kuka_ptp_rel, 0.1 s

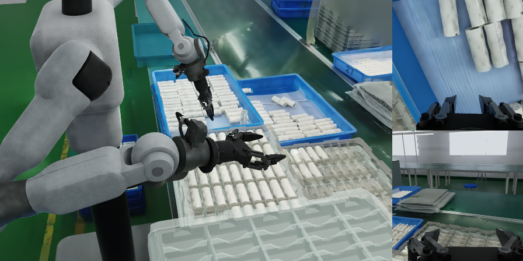R joints 68 -56 -102 137 52 -25 -15, 418 -334 380, 94 25 -23, 26 -97 0, 89. L joints 133 35 -68 -119 57 -19 34, 414 203 136, 30 -14 -95, 31 95 -4, 38. Camera 85 -1005 926, 18 80 -57, 98 -21 0

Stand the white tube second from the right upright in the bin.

L: PTP_REL {A1 -0.42, A2 1.80, A3 -0.49, A4 1.02, A5 -4.75, A6 -2.81, A7 1.15}
L: GRIP(39.5)
